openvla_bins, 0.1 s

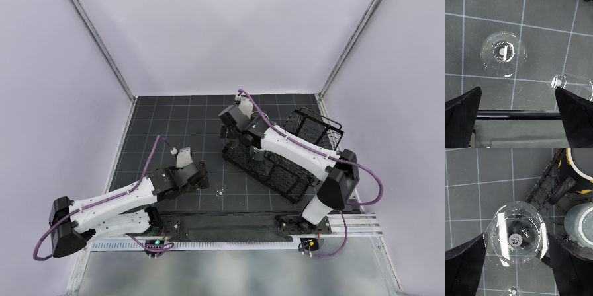R 48 -65 782, -6 -31 95, 99 12 10, 70. L -116 137 773, 7 -11 99, 98 -18 -9, 89. Camera 856, -2 -50 -87

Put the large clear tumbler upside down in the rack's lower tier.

128 128 129 127 131 126 84 128 129 130 131 124 131 255
